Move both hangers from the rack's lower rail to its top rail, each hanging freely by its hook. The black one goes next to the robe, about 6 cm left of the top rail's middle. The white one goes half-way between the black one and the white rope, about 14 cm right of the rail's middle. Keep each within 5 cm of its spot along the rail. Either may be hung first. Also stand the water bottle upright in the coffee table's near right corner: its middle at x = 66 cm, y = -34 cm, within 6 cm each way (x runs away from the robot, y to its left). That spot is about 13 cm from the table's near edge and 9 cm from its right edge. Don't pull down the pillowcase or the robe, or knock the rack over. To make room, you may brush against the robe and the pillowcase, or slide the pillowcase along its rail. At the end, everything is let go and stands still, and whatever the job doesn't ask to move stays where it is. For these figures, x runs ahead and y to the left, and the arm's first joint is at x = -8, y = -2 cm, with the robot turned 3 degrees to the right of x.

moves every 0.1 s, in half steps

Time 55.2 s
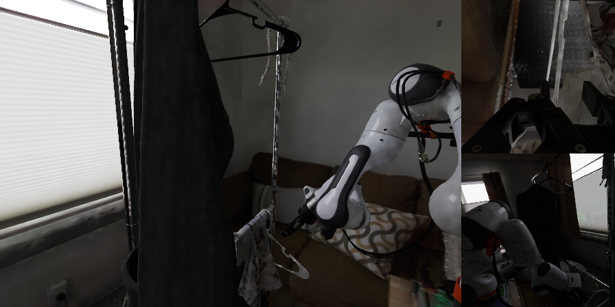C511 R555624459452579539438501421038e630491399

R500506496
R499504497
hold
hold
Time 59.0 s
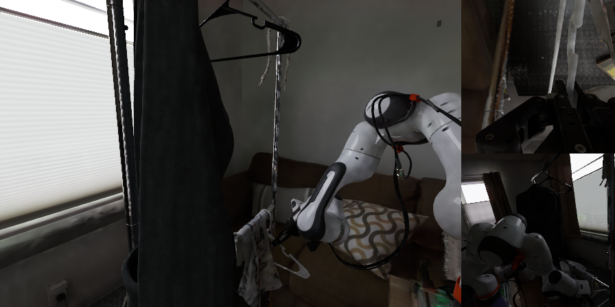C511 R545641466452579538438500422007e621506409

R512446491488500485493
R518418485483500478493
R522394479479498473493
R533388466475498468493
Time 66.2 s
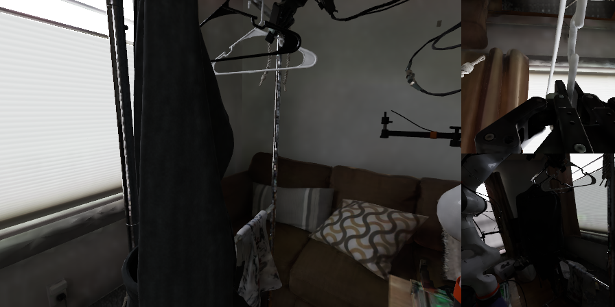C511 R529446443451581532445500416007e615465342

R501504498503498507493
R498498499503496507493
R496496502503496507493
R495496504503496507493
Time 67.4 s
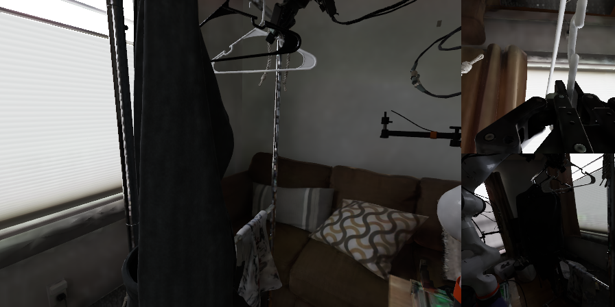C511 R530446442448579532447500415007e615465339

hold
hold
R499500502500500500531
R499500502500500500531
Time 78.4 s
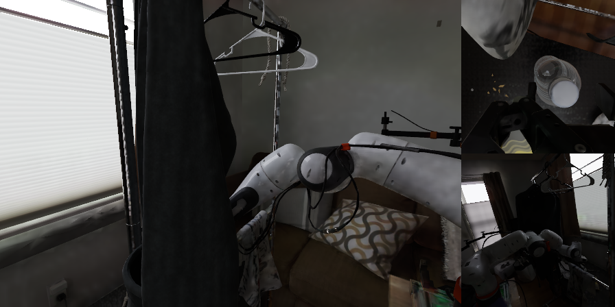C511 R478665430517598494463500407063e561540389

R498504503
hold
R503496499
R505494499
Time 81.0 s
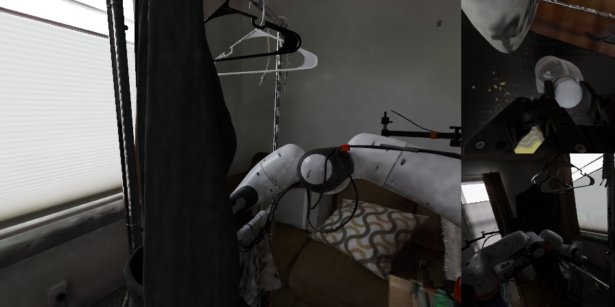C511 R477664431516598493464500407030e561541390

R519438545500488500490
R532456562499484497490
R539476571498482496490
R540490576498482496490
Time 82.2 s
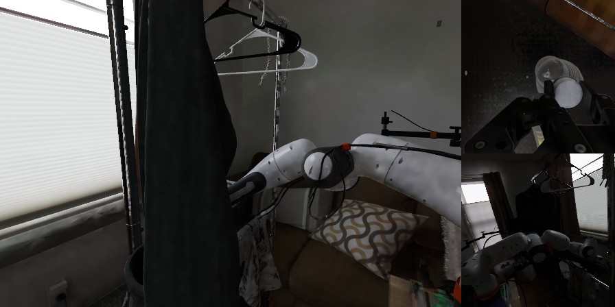C511 R489652462515599497490498401030e569542398

R547514580502480497490
R550514575502480497490
R551514574502480497490
R554514568505482496490
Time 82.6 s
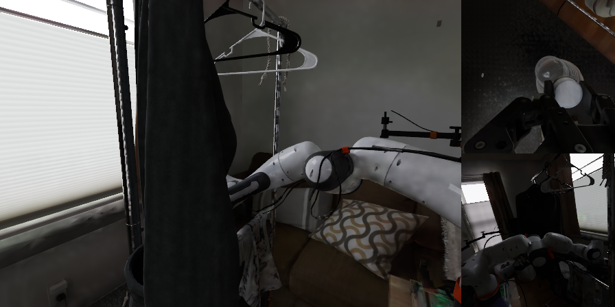C511 R497653474514599498501498400030e572545401

R557514568505482496490
R559516564505482496490
R559516564504480498490
R559518564504480498490
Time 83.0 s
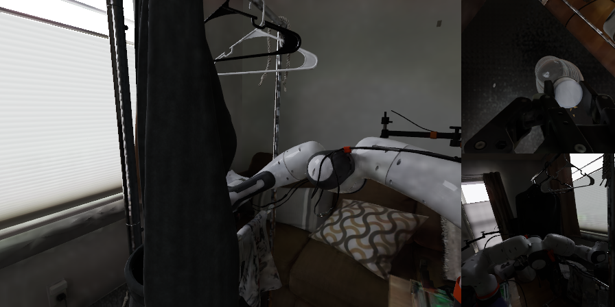C511 R506653483515599499510498401030e576545404

R559518564504480500490
R554524561504482500490
R553528558504482500490
R538540545505486499490
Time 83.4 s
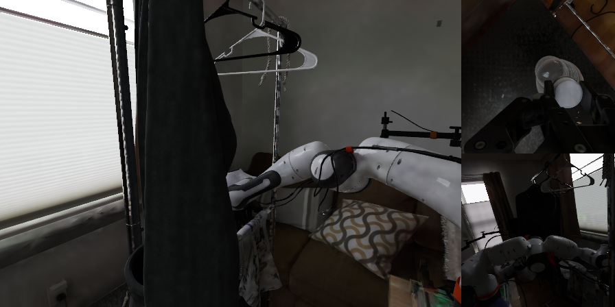C511 R515654491514599500518498402030e580546407

R524550533505490499490
R508544521505494499490
R500534516505496499490
R497524517508496498490
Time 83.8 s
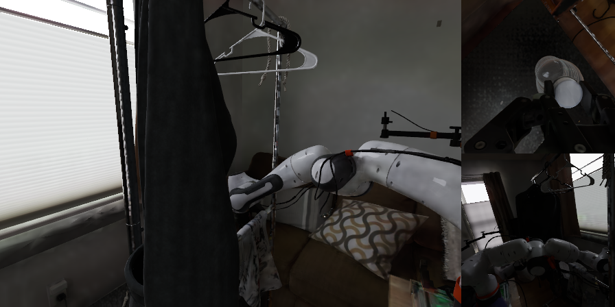C511 R518658492514599500521497402030e581549408

R495514516508498498490
R493512515508498498490
R494512513507498497490
R495512511505500499490
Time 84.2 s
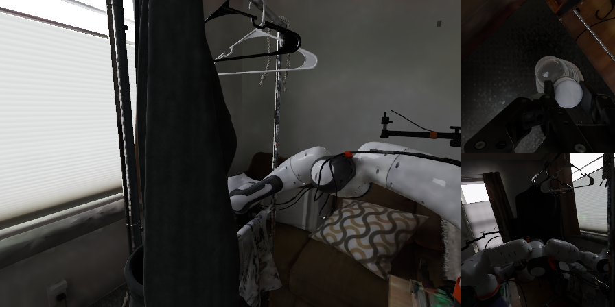C511 R517659493514599502522498402030e581550407

R498510511
R500506507
R503502507
R502498504
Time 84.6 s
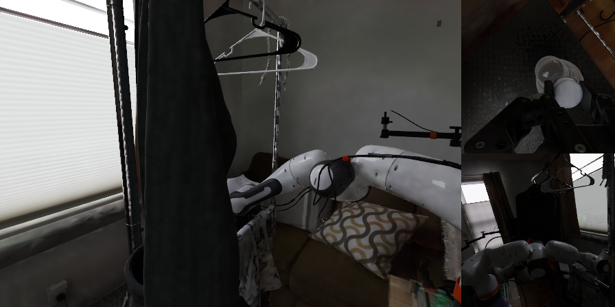C511 R517660494515599503522500402030e580552407

hold
hold
hold
R500500496
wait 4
R500500496
R500508496
R500516496
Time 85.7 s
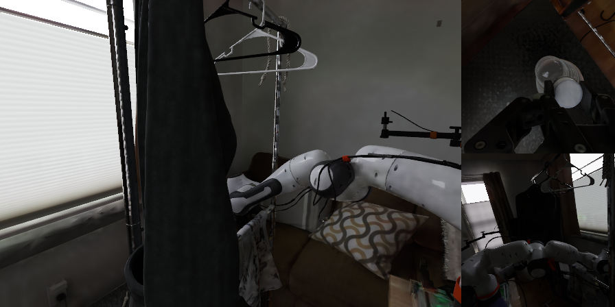C511 R517660495515599503522500402030e580553407

R499524497
R499530497
R497532501
R497530505
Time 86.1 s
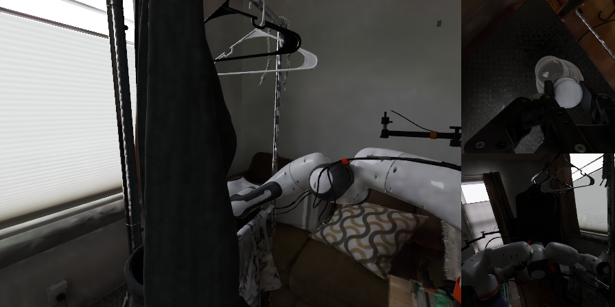C511 R518664493515599502522499402030e580555406

R495522509
R496512510
R498506508
R501504505
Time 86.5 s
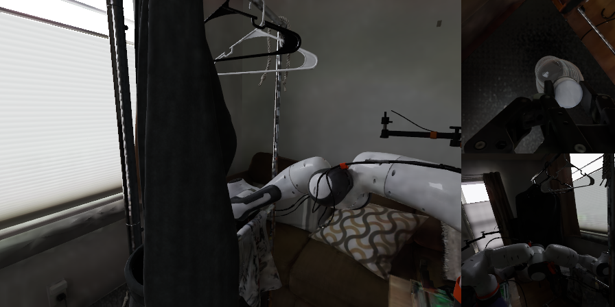C511 R517665494514599503521500402030e580558405

R502504504
R502504504
R503504502
R503504499
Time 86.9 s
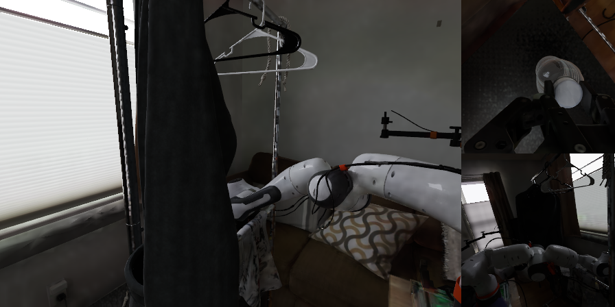C511 R517665495515599504521500402030e579560405

R503504499
R503504499
R504504498
R502504497
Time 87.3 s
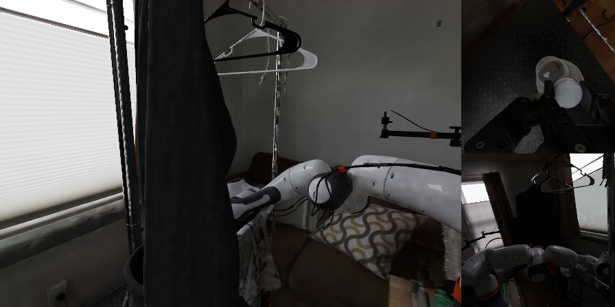C511 R517665495515599504522500402030e579561404

R502504497
R502504497
R502502497500500500534
R502500497500500500534
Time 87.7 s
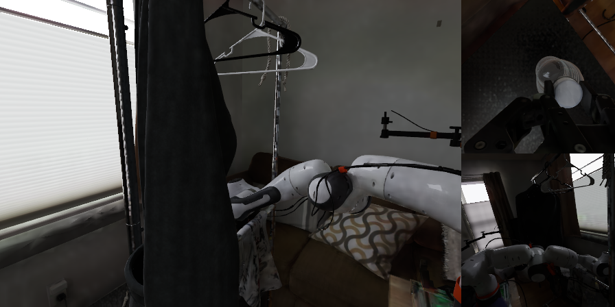C511 R517666495515599503522500402034e579561405

R502474497500500500539
R498442499500500500531
R493396503501500503529
R495360504502500501521
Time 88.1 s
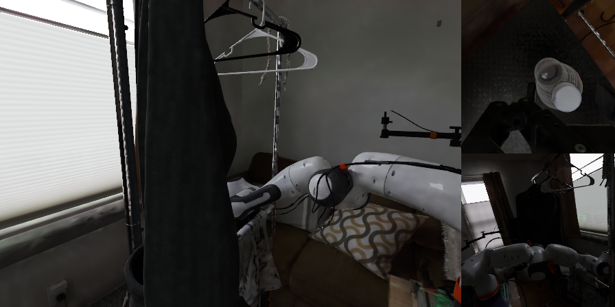C511 R517664494516599503523500403065e579558405

R497344501501502503518
R499344490499502502509
R503370480497502501508
R503396472
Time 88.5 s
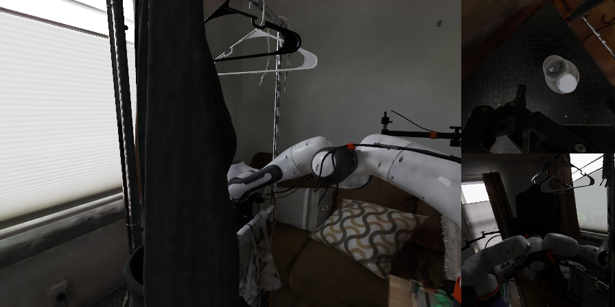C511 R517644498515599506523502403084e581542407

R503432469
R503458469
R501472472
R499476476
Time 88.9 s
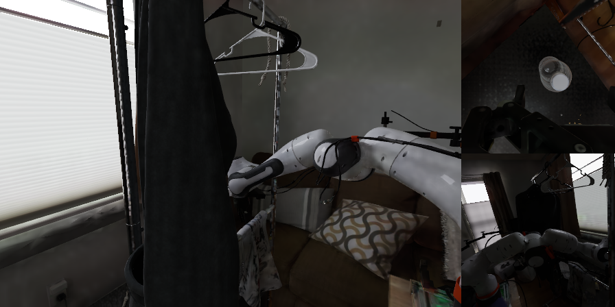C511 R518640497516599505524501403085e582537407

R495474481
R493470484
R495472485
R498482487
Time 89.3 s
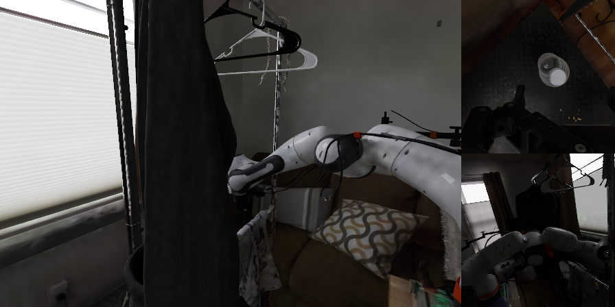C511 R516636496514599504522501402085e583534408

R503496488
R505508491
R505514496
R502512501
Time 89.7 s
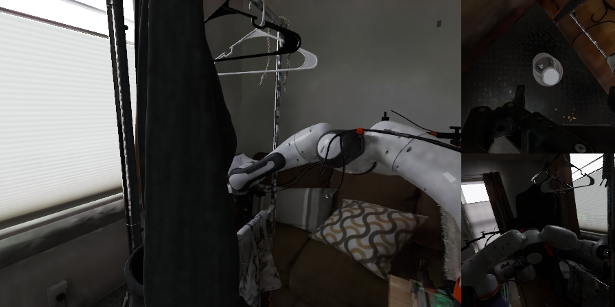C511 R517636493515599502522499402085e584531408

R500506507
R495502511
R495500511
R494500510
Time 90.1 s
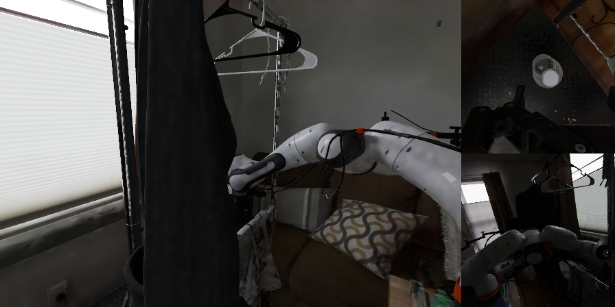C511 R517637494515599503522499403085e584531408

R495500509
R496502507
R497502505
R497502505
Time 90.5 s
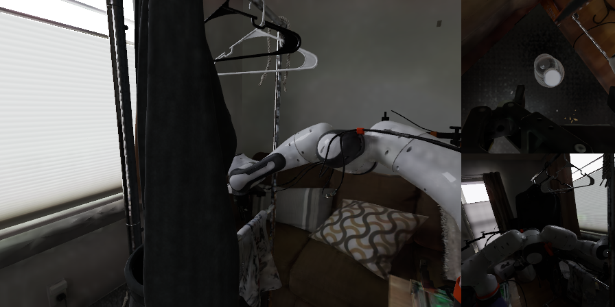C511 R517636494515599503522500403085e584531408

R498504503
R496504502
R497506501
R498504499
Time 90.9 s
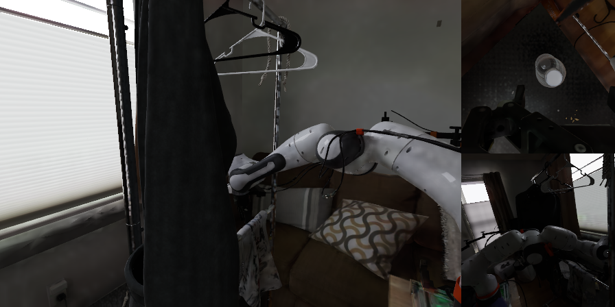C511 R517637495515599504522500402085e584532408

hold
hold
hold
hold
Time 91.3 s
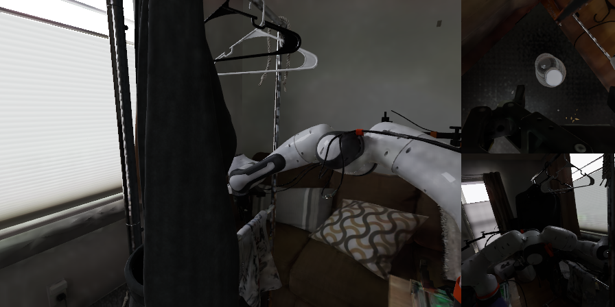C511 R517637495514599503522500402085e583532408

hold
hold
hold
hold
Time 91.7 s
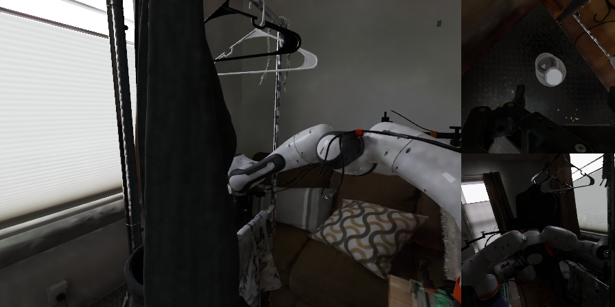C511 R517637495514599504522500402085e583532408

hold
hold
hold
hold
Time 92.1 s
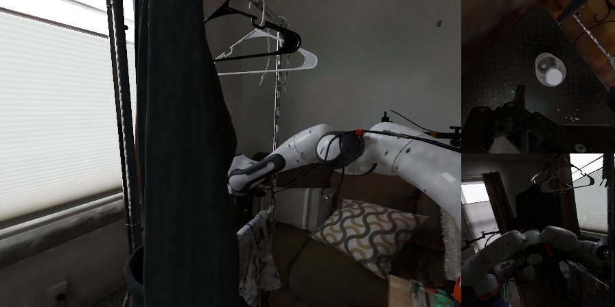C511 R517637495514599504522500402085e583532408

done
